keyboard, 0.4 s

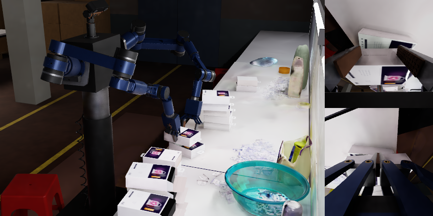R 68 841 1824, 17 91 39, -82 -9 57, 0. L 149 851 1945, -17 95 -26, 83 0 -56, 70. Camera 946, 0 34 94, 100 0 0

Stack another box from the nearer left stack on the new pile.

R> a6 r10 s19 k2 q3 j1 L> a11 r8 s16 q2
